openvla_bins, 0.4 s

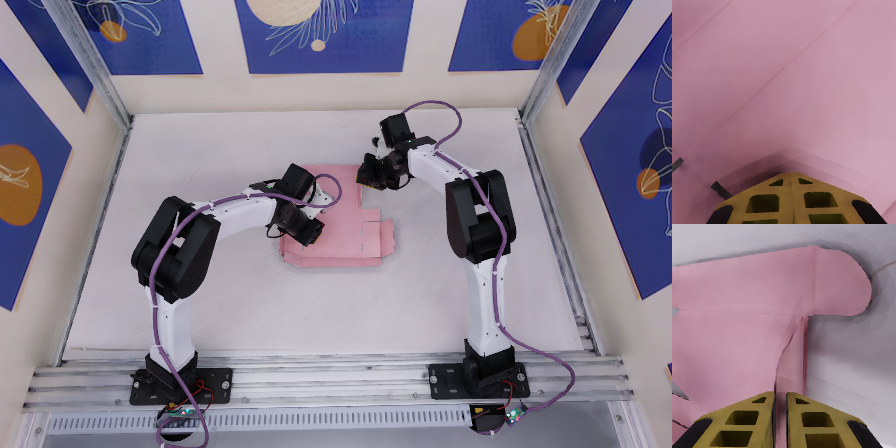R 69 -109 1124, -48 18 86, 86 26 43, 6. L -56 27 1077, 36 31 88, 73 50 -47, 0. Camera 955, 0 -51 -86

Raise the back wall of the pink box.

128 128 128 128 128 128 13 128 128 128 128 128 128 0
